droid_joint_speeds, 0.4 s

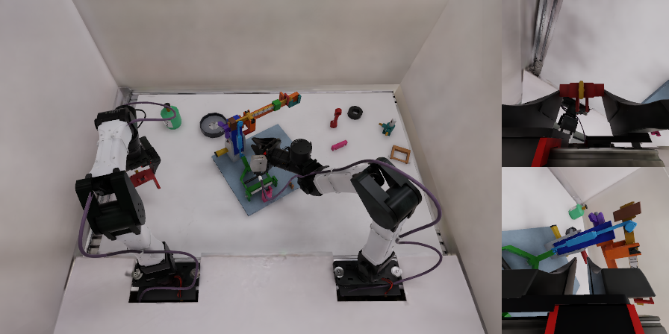R joints 37 104 47 49 -25 -64, 379 35 154, 46 88 -11, 48 -14 87, 20. L joints 13 97 83 -72 -14 -22, 276 398 136, 2 25 -97, 59 -78 -19, 84. Camera -169 41 950, 50 1 -87, -1 -100 -1

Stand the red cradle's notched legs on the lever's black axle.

[0.00, 0.00, 0.00, 0.00, 0.00, 0.00, 0.79, -0.30, -0.14, -0.27, 0.51, -0.49, -0.48, 0.55]
